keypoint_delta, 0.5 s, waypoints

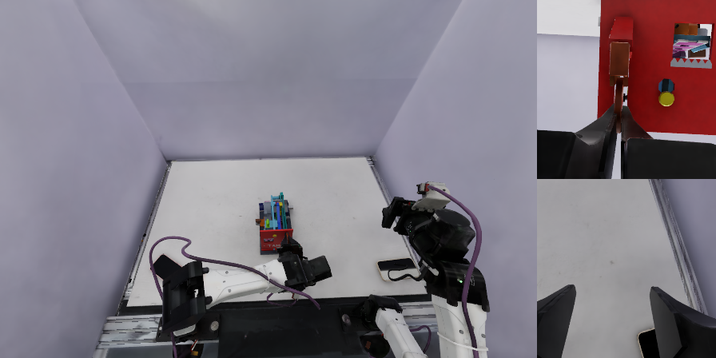R 385 555 310, 16 37 92, 99 0 -17, 68. L 65 709 287, -3 71 70, -100 0 -5, 5. Camera 878, 0 79 62, 100 0 0

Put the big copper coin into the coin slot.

R500500500504500499496500501 L502509503501500499491501499
